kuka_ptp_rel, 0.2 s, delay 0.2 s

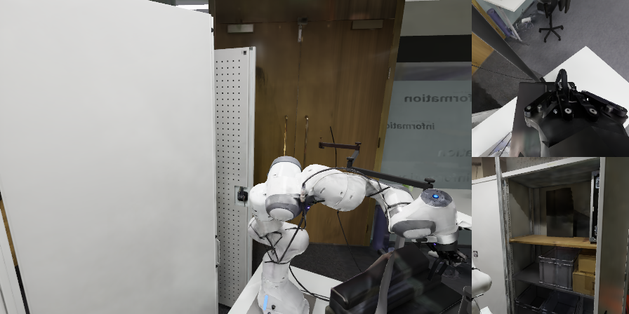R joints -94 -34 -75 -129 -11 143 142, -577 -133 353, -29 -50 -82, -80 60 -7, 13. Camera -284 891 915, 46 -86 -24, -88 -47 0

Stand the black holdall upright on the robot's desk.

PTP_REL {A1 0.10, A2 0.04, A3 -0.08, A4 0.06, A5 0.04, A6 0.00, A7 -0.03}
GRIP(0.1)
